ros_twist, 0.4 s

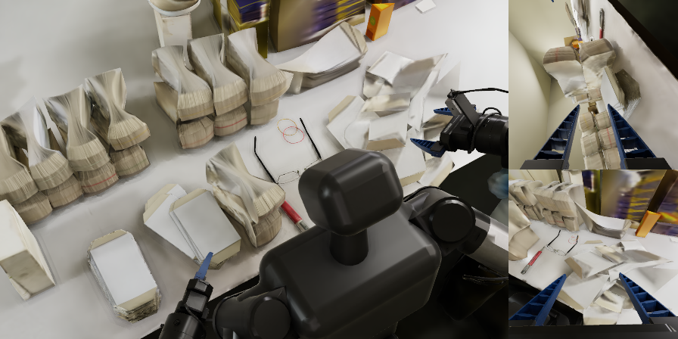R 236 -409 180, 74 32 -59, 37 -93 -4, 101. L 221 201 107, 67 -72 -19, -1 25 -97, 51. Camera -317 385 1667, 39 -23 -89, -50 -87 0

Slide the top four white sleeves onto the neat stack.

right_twist: {linear: {x: 0.000, y: 0.000, z: 0.000}, angular: {x: 0.00, y: 0.00, z: 0.00}}
right_gripper: {position: 0.101}
left_twist: {linear: {x: -0.050, y: -0.053, z: -0.063}, angular: {x: -0.21, y: 0.22, z: 0.24}}
left_gripper: {position: 0.050}
